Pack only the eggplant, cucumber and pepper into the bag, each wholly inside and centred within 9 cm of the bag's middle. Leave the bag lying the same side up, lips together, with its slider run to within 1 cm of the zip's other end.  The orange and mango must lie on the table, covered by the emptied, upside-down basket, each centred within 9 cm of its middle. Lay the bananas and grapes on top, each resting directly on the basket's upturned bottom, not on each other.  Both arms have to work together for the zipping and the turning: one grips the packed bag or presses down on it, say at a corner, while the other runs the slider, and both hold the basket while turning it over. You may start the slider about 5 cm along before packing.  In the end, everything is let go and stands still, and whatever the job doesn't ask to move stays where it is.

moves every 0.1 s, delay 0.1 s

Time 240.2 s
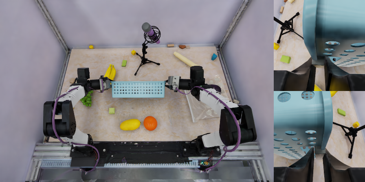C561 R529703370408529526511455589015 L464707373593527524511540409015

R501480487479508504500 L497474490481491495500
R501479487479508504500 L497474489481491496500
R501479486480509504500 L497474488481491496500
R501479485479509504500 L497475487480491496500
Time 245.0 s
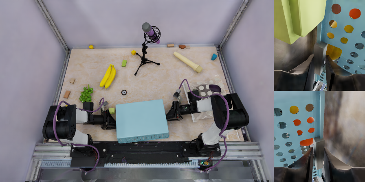C561 R532736329409541504541591505018 L466739321589543512542410511019

R504513489498499494500 L497495528518499501500
R504512489498498494500 L496495528518499501500
R503512489498498494500 L496495528518499501500
R503511489498498494500 L496495528518499501500
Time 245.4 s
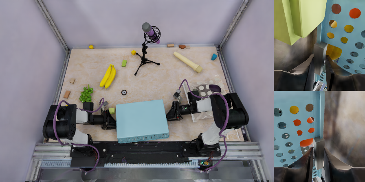C561 R532736329409542504542591505018 L466739321590543512542410511019

R503510490498499495500 L496495528518499501500
R503508492499499496500 L496495528518498501500
R502504495499499497504 L496495528518498501500
R501502498 L496495528518498501500
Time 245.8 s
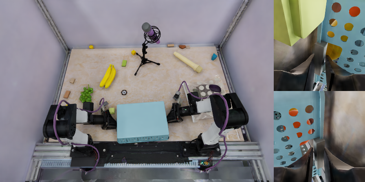C561 R533739326411546502546589504018 L467739321590542512541409510019

L496495528517498502500
R500498502 L496495526516498502500
R500497502 L496495524514498502500
R500497502 L496495524514499501500
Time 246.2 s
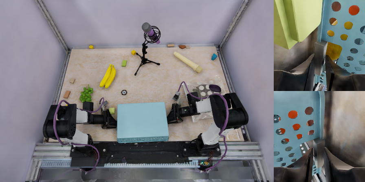C561 R533739326412547502547588504018 L466739322590542514541409507019

R500497502 L496495522513499501500
R500497502 L497495519512499501500
R500497502 L497496517511499501500
R500497502 L497496516510499501500
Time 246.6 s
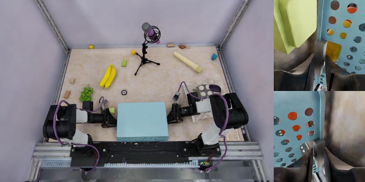C561 R533739326412547502547588505018 L466739324589542516542409505019

R500497502 L497496515509499501500
R500497502 L497496515509499501500
R500497502 L497496515509499501500
R499497504 L498496515509499501500
R498497506 L499496515509499501500
R498497508 L499496515509499501500
R497497510 L500496514509499501500
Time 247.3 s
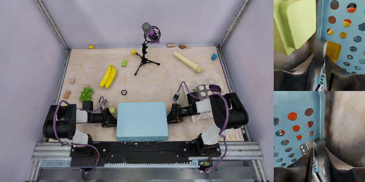C561 R533739326412547502547588505018 L466739324589542516542409504019

R497497510 L500496513508499500500
R497497509 L500496512508500500500
R497497509 L500496511509500500500
R497497509 L501496511508500500500
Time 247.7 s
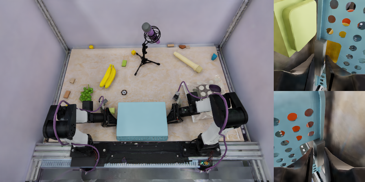C561 R533739326412547501547588503018 L466739325589542517542410504019

R497497509 L501496510508500500500
R497497509 L501496507506501500500
R497497508 L501497503504501499500
R498497507 L502497500
